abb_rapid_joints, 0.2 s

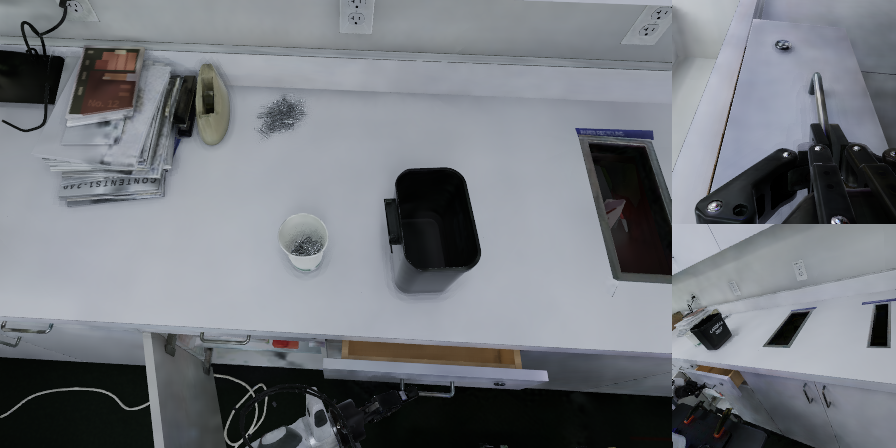R joints 74 70 -6 -93 -42 83 68, 317 247 -130, 40 -92 -2, -9 -2 -100, 9. Camera 227 397 792, 45 0 -89, 1 -100 0
MoveAbsJ [74.1,69.8,-6.4,-93.4,-42.0,82.7,68.1], vmax, fine, tool0;
g_MoveTo 9.0;

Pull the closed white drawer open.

MoveAbsJ [76.5,66.5,-3.3,-98.5,-39.6,83.2,71.8], vmax, fine, tool0;
g_MoveTo 0.0;
